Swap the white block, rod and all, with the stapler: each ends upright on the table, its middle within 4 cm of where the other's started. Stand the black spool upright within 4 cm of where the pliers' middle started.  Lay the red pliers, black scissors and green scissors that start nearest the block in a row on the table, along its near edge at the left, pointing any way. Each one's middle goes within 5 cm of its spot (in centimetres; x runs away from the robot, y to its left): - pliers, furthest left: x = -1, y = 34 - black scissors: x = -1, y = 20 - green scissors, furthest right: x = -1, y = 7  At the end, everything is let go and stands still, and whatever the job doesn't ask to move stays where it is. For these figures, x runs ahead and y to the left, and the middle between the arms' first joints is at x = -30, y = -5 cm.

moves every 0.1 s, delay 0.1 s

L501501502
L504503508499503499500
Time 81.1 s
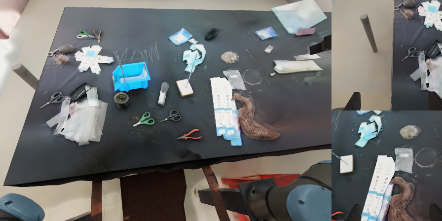C561 R610560335490588547598501519087 L357560291489588547598502519088

L508507518497507499500
L514511529496511498500
L521515538494513498500
L530521546493515498500
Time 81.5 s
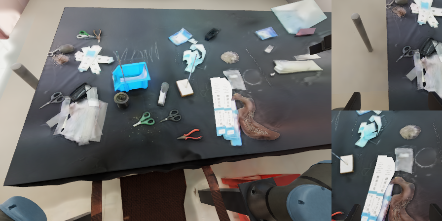C561 R610560335490588547598501519087 L360563299495590544599501510088

L541527554492518499500
L553535559491521499500
L567541561490522500500
L581549560490523501500
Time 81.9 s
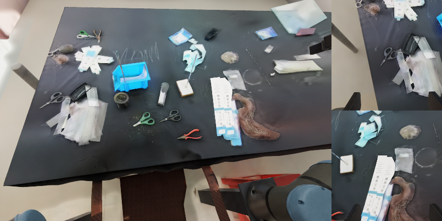C561 R610560335490588547598501519087 L375574318506594534599499487088

L595556556490524502500
L608563548490525503500
L618568537490525504500
L625572524491524505500
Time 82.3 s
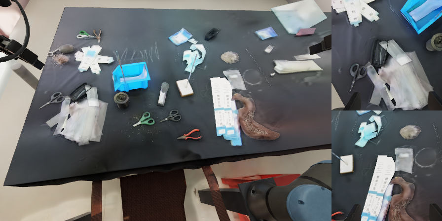C561 R610560335490588547598501519087 L410594338512597519591498458088

L626573510492524506500
L623573496493522507500
L616571484494521507500
L605567475495519507500
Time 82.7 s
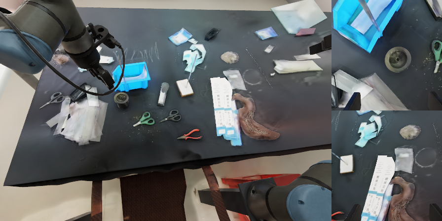C561 R610560335490588547598501519087 L455621341508599506575498434088

L590560471496517506500
L573550471497514505500
L553537476498510503500
L533523483499506502500
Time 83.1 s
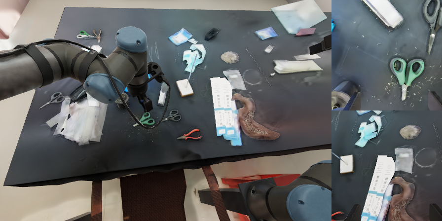C561 R610560335490588547598501519087 L486641331501600500560499420088

L514510492
L504503498
hold
hold
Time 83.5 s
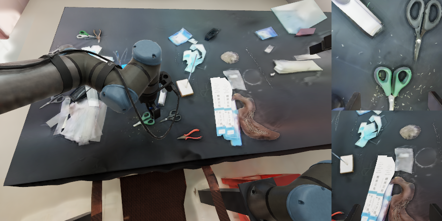C561 R610560335490588547598501519087 L492646328500600500557500418088

hold
L501505501
L501511500
L501515500
L500516498
L501515499
L501515499
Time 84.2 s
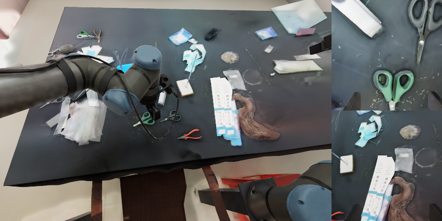C561 R610560335490588547598501519087 L493650328500600500557500418088

L501515499
L500515499
L500515498
L501515499
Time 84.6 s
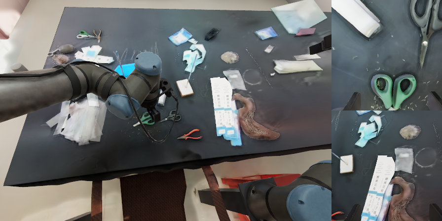C561 R610560335490588547598501519087 L493655328500600500557500418088

L501516499
L501516499
L500516499
L500515499
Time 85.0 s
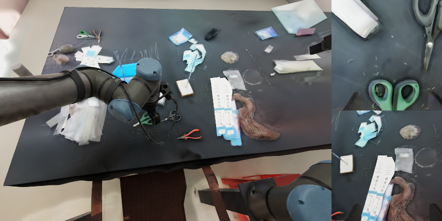C561 R610560335490588547598501519087 L493661328500600500557500418088

L500514499
L500514499
L500511499
L500508499
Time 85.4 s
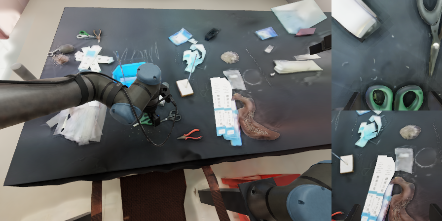C561 R610560335490588547598501519087 L493665328500600500557500418088

L499504499
L499502499
L500501499500500500476
L500500499500500500476
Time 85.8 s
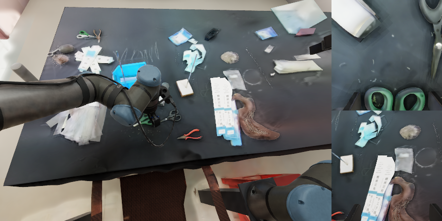C561 R610560335490588547598501519087 L493667328500600500557500418087

L500500499500500500478
L500500499500500500489
L500495499500500500489
L500490499500500500489
L500485499
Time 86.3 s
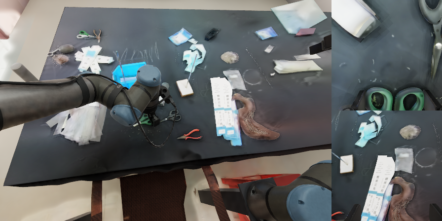C561 R610560335490588547598501519087 L493666328500600500557500418076

L500483501
L500483501
L501483501
L501483501
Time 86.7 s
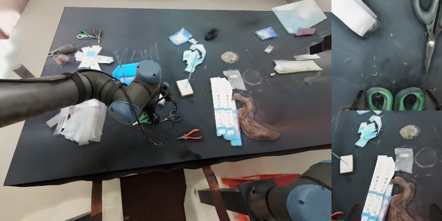C561 R610560335490588547598501519087 L493661328500600500557500418076

L501482501
L500488500
L500493500
L500498500
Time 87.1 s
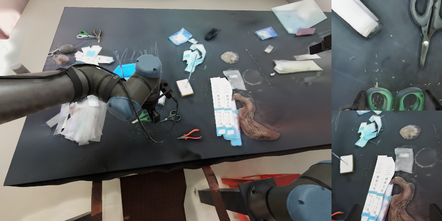C561 R610560335490588547598501519087 L493657328500600500557500418076

L501498501
L501498501
L501498501
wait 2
L496499496
L485497485500499500490
L470496470500497500490
L457496456500496500490
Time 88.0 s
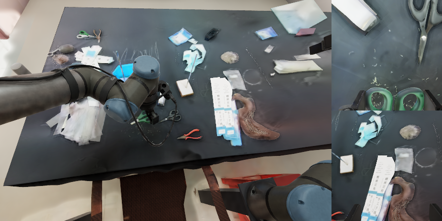C561 R610560335490588547598501519087 L490656325500600500558500418076

L451497446500495500490
L450499441500496500490
L454502443500496500490
L462504451500496500490
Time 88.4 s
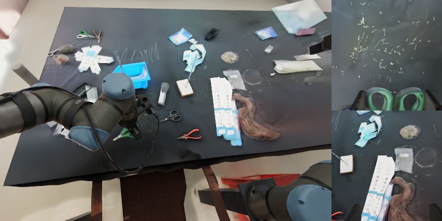C561 R610560335490588547598501519087 L473655305500600500562500422076

L475504467
L488502485
L497501497
hold
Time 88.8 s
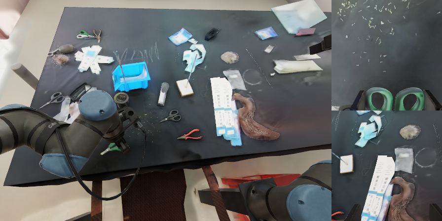C561 R610560335490588547598501519087 L465656294500600500564500424076

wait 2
L499506500
L499511500
L499515499
L500515499
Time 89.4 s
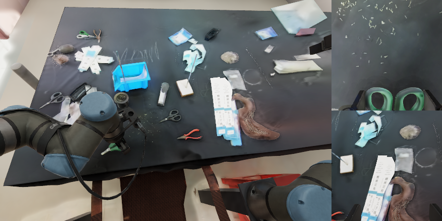C561 R610560335490588547598501519087 L465658295500600500565500424076

L500515499
L500515499
L500513499
L500512499
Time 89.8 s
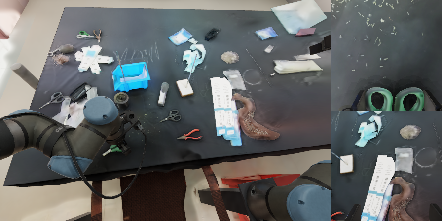C561 R610560335490588547598501519087 L465663295500600500565500424076

L500508499
L500506499
L500503499500500500514
L500503499500500500512
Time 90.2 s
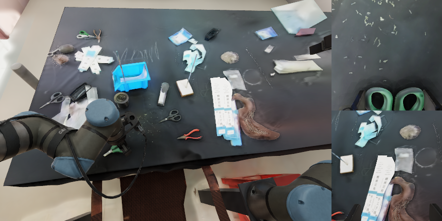C561 R610560335490588547598501519087 L465665295500600500565500424076

L499502499500500500512
hold
L500495499
L500489499
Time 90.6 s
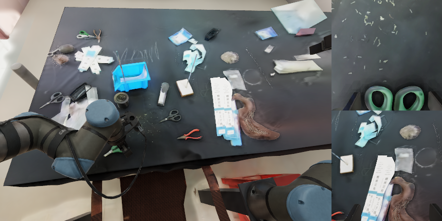C561 R610560335490588547598501519087 L465666295500600500565500424088

L500484499
L500484500
L500484500
L500484500
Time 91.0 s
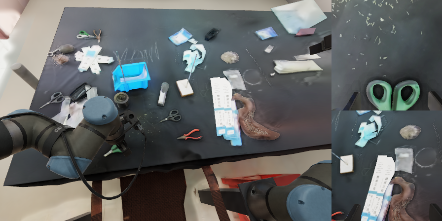C561 R610560335490588547598501519087 L465662294500600500565500424088

L500484500
L501484501
L501489501
L500495500
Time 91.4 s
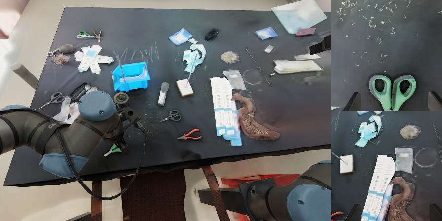C561 R610560335490588547598501519087 L465656294500600500565500424088

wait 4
L503499503
L511497511500501500500
L523495523500503500500
L534494534499505501500
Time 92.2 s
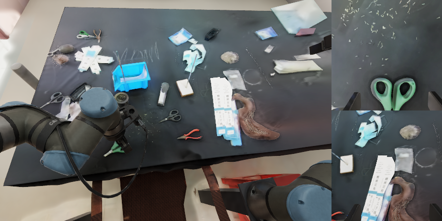C561 R610560335490588547598501519087 L467654297501600501564500423088

L545494542499506501500
L554495546500507500500
L561497546500507500500
L565499545500507500500
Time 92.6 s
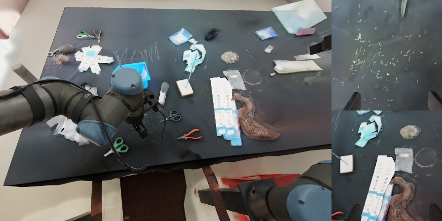C561 R610560335490588547598501519087 L484652312500600500558500419088

L568501542499507500500
L567504536500508500500
L563505529499507500500
L557507523500507500500
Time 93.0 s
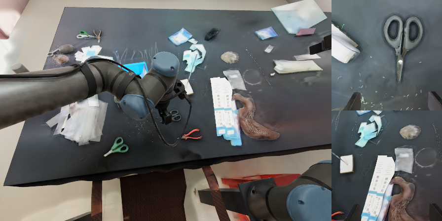C561 R610560335490588547598501519087 L508652327500600500550500414088

L548508517499505500500
L537507511500504500500
L523505505
L510504501
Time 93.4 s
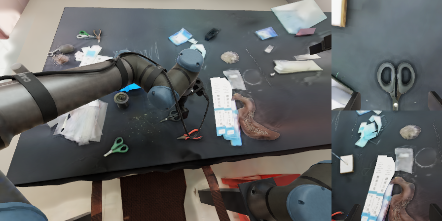C561 R610560335490588547598501519087 L524653334501600500545500411088

L503503500
L500502500
hold
L500502499
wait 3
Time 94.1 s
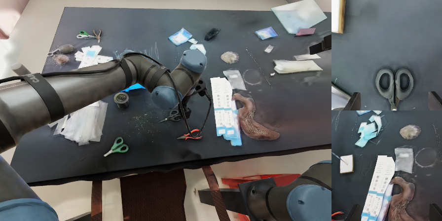C561 R610560335490588547598501519087 L525654334500600500545500411088

hold
L501506499500501500495
L502511498500501500495
L502515498500501500495
L502515499
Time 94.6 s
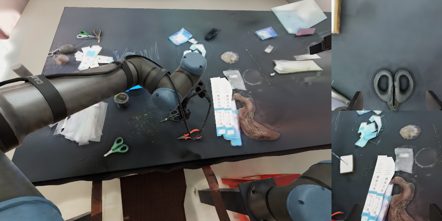C561 R610560335490588547598501519087 L526656333500600500544500410082

L501515499
L501516500
L500515500
L500514500
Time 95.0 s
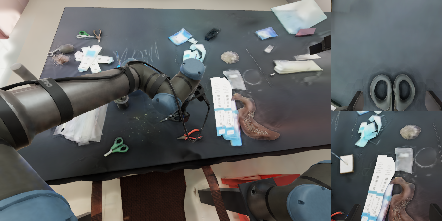C561 R610560335490588547598501519087 L526662333500600500544500410082

L500510500
L500507500
L500503501
hold
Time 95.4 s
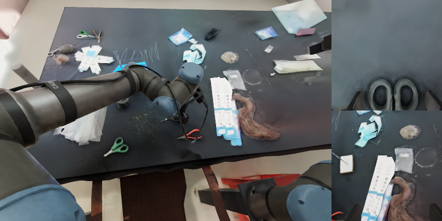C561 R610560335490588547598501519087 L526665333500600500544500410082

L500500500500501500470
L500499500500501500470
L500499500500500500471
L500499500500500500487
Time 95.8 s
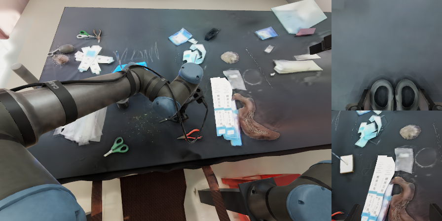C561 R610560335490588547598501519087 L526666333500600500543500410064

L500499500500500500489
L500499500500500500489
L500494500500500500489
L500489500
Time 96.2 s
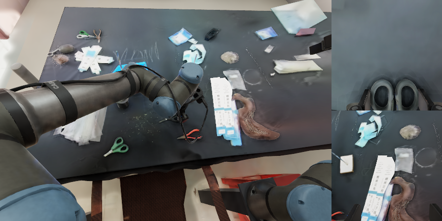C561 R610560335490588547598501519087 L526666333500600500544500410064

L500484501
L501483501
L501483501
L501483501
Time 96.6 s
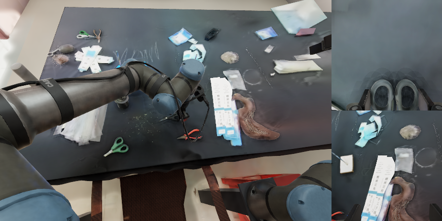C561 R610560335490588547598501519087 L526661333500600500543500410064

L501483501
L500483501
L500488501
L500493501
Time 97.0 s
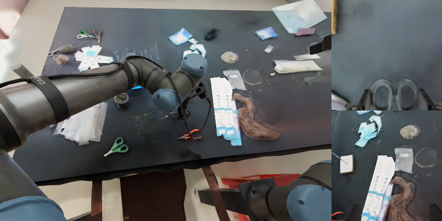C561 R610560335490588547598501519087 L526656333500600500543500410064

L501498501
L501498501
hold
hold
hold
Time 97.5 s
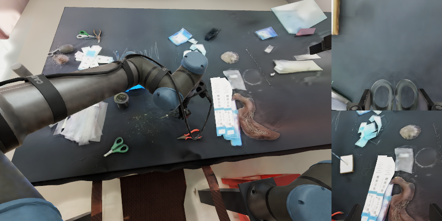C561 R610560335490588547598501519087 L526655333500600500543500410064

hold
L496499500
L485495500500502500490
L469491499500504500490
L452487497500507500490
L438485492500509500490
L427484486500511500490
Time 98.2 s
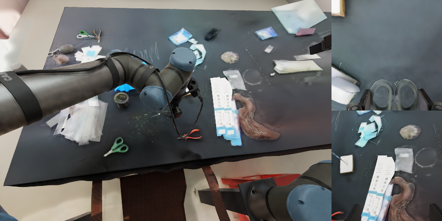C561 R610560335490588547598501519087 L514651332500600500538500407064

L419484479500512500490
L414486471500513500490
L412490463500513500490
L414495454500513500490
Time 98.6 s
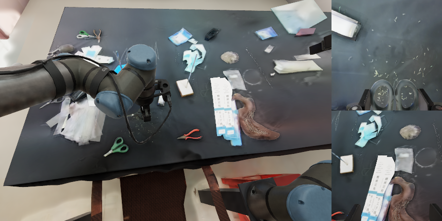C561 R610560335490588547598501519087 L485646323500600500523500403064

L418500448500513500490
L425504443500514500490
L433508442500513500490
L443512442500512500490
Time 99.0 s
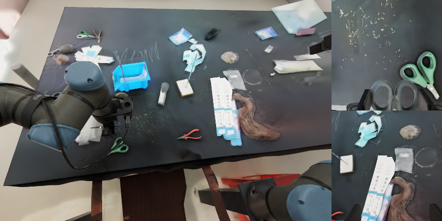C561 R610560335490588547598501519087 L456646304500600500506500400064

L453513447501510500490
L463513455500508500490
L474511466500506500490
L484508479500504500490
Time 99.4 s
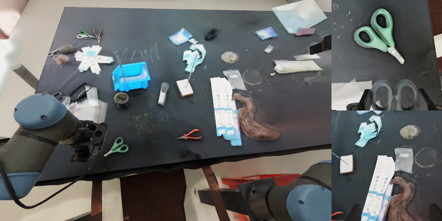C561 R610560335490588547598501519087 L440650286500600500494500400064

L494504490
L498502497
hold
hold
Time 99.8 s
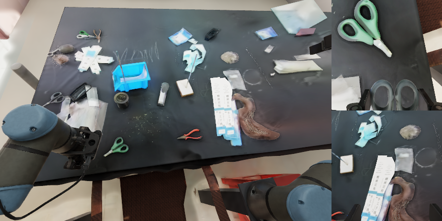C561 R610560335490588547598501519087 L437651282500600500491500400064

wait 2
L500506500
L500511500
L500515500
L500515499
L500515500
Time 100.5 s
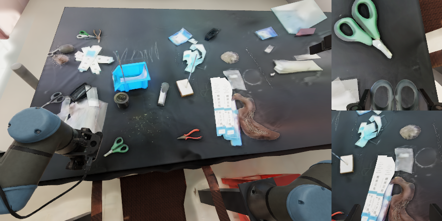C561 R610560335490588547598501519087 L437655282500600500491500400064

L500515500
L500515500
L500515499
L500513499
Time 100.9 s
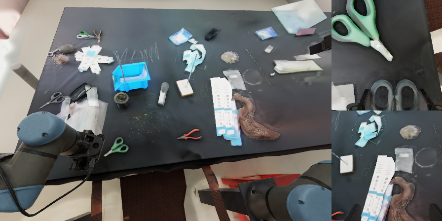C561 R610560335490588547598501519087 L437660282500600500491500400064

L500511500
L500508500
L500505500
L500503499500500500514
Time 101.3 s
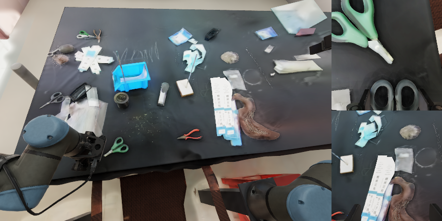C561 R610560335490588547598501519087 L437664282500600500491500400064

L500502499500500500514
L500502499500500500514
L500501500499500500505
L500495500
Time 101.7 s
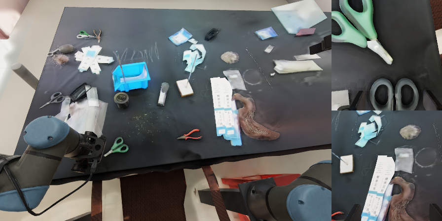C561 R610560335490588547598501519087 L437664282500600500491500400078

L500489500
L500484500500500500510
L500484501501500500510
L500484501501500500510
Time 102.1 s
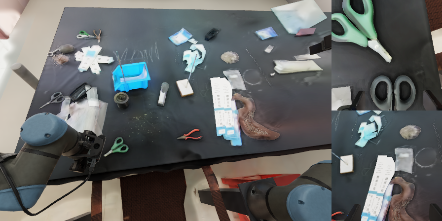C561 R610560335490588547598501519087 L437662282500600499491499400078

L500485501
L500485500
L500485500
L500489500
